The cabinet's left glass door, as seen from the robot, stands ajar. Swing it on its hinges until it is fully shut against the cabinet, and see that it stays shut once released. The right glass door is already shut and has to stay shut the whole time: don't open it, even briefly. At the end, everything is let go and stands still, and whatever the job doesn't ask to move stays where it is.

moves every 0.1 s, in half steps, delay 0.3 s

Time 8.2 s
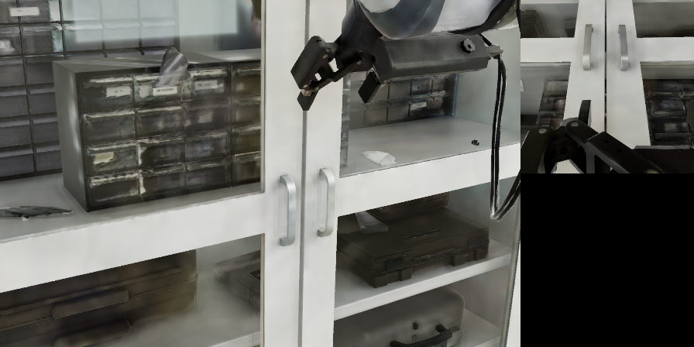C518 R525545451471579554412500452089e598477314

hold
hold
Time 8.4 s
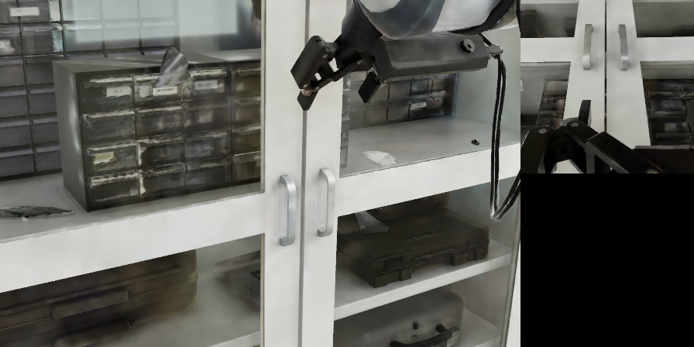C518 R525545451471579554412500452089e598477314

hold
hold
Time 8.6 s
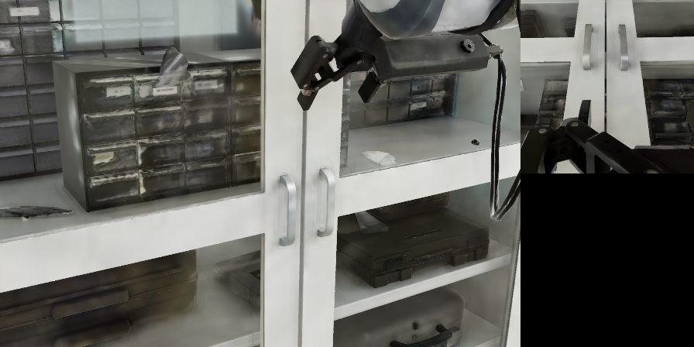C518 R525545451471579554412500452089e598477314

hold
hold
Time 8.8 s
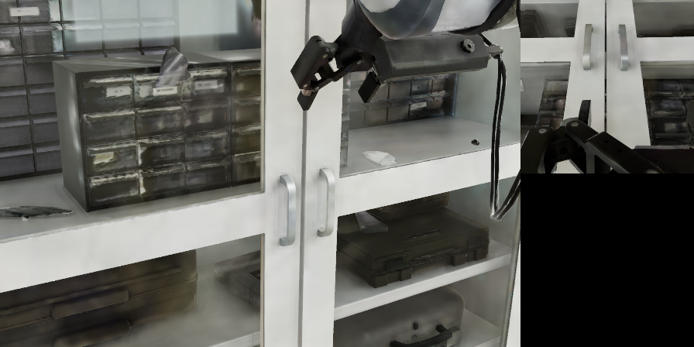C518 R525545451471579554412500452089e598477314

hold
hold
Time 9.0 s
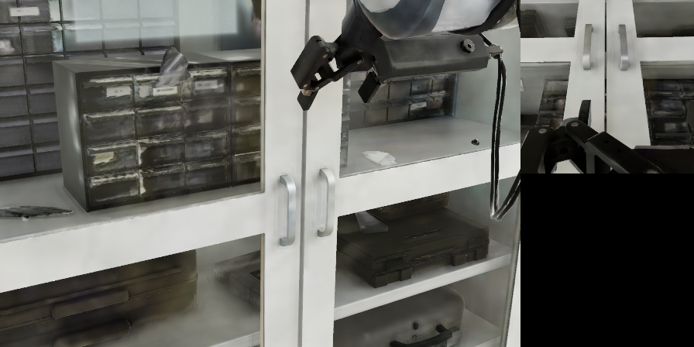C518 R525545451471579554412500452089e598477314

done
